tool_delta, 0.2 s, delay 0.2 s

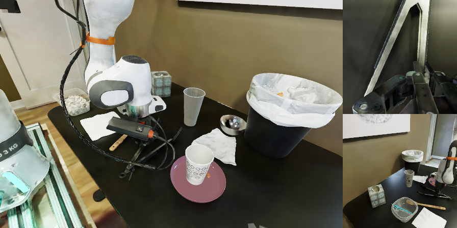R -86 479 492, 2 100 5, -95 0 33, 10. Camera 501, 4 55 84, 100 -6 0

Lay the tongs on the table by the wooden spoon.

R501501499500500500525
